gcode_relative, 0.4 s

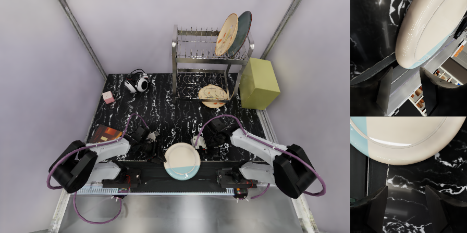R 127 -148 45, -15 51 -84, 98 18 -7, 59. L 82 96 35, -11 -69 -72, 10 -72 68, 44. Camera -119 10 853, 51 1 -86, 0 -100 -1

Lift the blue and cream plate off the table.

T1 G91 G1 X-1.4 Y3.4 Z-14.0 A0.1 B0.3 C0.1 S59.9
T2 G91 G1 X-1.0 Y-0.1 Z-0.5 A0.2 B0.3 C0.1 S44.4
